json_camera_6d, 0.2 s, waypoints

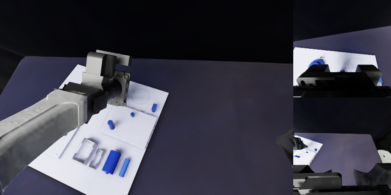R 268 77 303, 4 -27 96, 100 1 -4, 73. L -85 -1 601, 21 -19 96, 96 22 -17, 26. Camera 538, -3 -53 -85
{"right": {"position": [0.268, 0.077, 0.303], "rotation": [-0.001, -0.963, -0.269, 0.999, 0.010, -0.040], "gripper": 0.073}, "left": {"position": [-0.085, -0.001, 0.601], "rotation": [0.177, -0.957, -0.230, 0.961, 0.218, -0.168], "gripper": 0.026}}

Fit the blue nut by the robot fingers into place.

{"right": {"position": [0.268, 0.078, 0.303], "rotation": [-0.001, -0.963, -0.268, 0.999, 0.011, -0.041], "gripper": 0.073}, "left": {"position": [-0.085, -0.001, 0.601], "rotation": [0.175, -0.956, -0.235, 0.961, 0.217, -0.169], "gripper": 0.010}}
